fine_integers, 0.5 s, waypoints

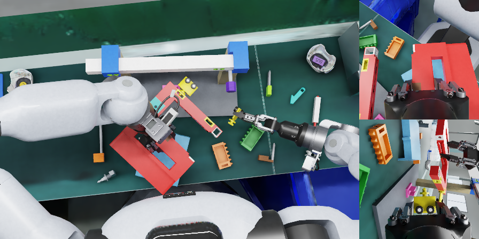R 309 -188 118, 43 88 -20, -4 24 97, 45. L 246 17 139, -25 -25 -94, -65 76 -3, 44. Camera 120 -3 1273, 17 -2 -99, -11 -99 0
30937,-18818,11827,3458,21585,16990,4523,24638,1677,13865,9665,-26366,2115,4376

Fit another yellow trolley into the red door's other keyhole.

32664,-14666,13388,4565,17411,19514,0,24678,1669,13876,9670,-26362,2090,80
